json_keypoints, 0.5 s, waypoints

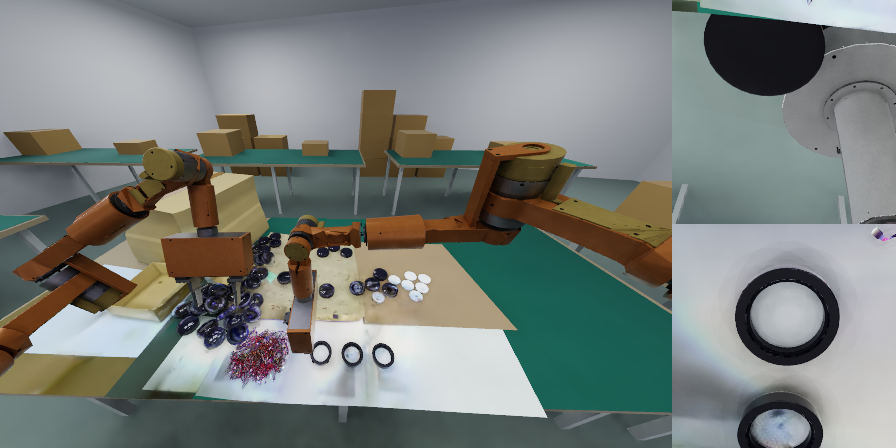R 627 68 131, 0 0 -100, 100 0 0, 76. L 632 262 265, -35 0 -94, 3 -100 -1, 76. Base. Camera 366 1 635, 84 -1 -54, -1 -100 0
{"right": {"points": [627.7, 67.4, 250.8, 579.6, 68.0, 130.9, 675.4, 67.8, 130.7]}, "left": {"points": [674.0, 261.7, 377.7, 633.4, 213.9, 264.7, 630.5, 309.8, 265.9]}, "base": [0.0, 0.0, 0.000]}

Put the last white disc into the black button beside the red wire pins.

{"done": true}
